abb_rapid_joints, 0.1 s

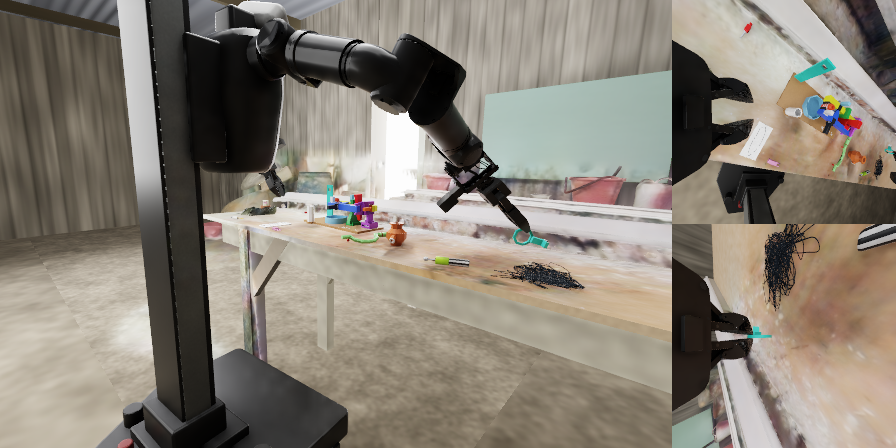R joints 13 -70 2 -91 68 -4 51, 434 -669 84, 44 -53 -72, 83 55 10, 6. L joints 141 103 130 -110 34 36 -52, 419 286 118, 13 -51 -85, -95 -32 4, 32. Camera -577 -840 258, 76 62 -18, 63 -77 0
T_ROB_R: MoveAbsJ [13.0,-70.3,1.8,-91.5,68.4,-4.4,51.1], vmax, fine, tool0;
T_ROB_R: g_MoveTo 5.9;
T_ROB_L: MoveAbsJ [140.6,102.9,130.3,-110.4,34.0,35.9,-51.7], vmax, fine, tool0;
T_ROB_L: g_MoveTo 31.8;

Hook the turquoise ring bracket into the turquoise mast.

T_ROB_R: g_MoveTo 0.0;
T_ROB_L: MoveAbsJ [141.0,102.2,130.1,-109.7,33.4,33.8,-52.8], vmax, fine, tool0;
T_ROB_L: g_MoveTo 31.0;
